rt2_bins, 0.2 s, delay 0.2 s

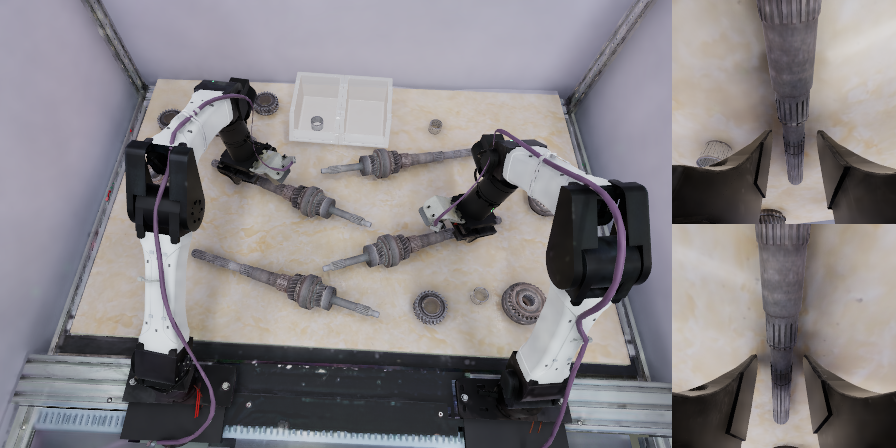R 343 -249 21, -13 30 -95, 93 38 -1, 46. L 469 255 23, -7 -15 -99, -91 41 0, 46. Camera -81 16 840, 46 2 -89, 4 -100 0

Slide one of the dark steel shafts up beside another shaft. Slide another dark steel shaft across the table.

0 129 128 128 128 127 129 127 128 128 128 128 128 128 125
